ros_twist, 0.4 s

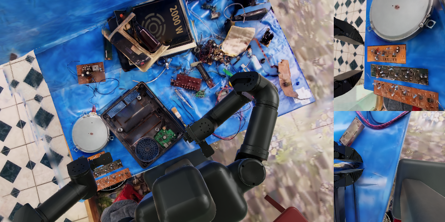R 178 -161 13, 0 -1 -100, -13 99 -1, 15. L 290 375 111, 3 27 -96, -99 13 1, 58. Camera 245 -57 1401, 7 -4 -100, -49 -87 0

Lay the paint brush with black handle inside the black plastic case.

right_twist: {linear: {x: 0.001, y: -0.031, z: 0.037}, angular: {x: 0.00, y: 0.00, z: 0.00}}
right_gripper: {position: 0.004}
left_twist: {linear: {x: 0.000, y: 0.000, z: 0.000}, angular: {x: 0.00, y: 0.00, z: 0.00}}
left_gripper: {position: 0.058}
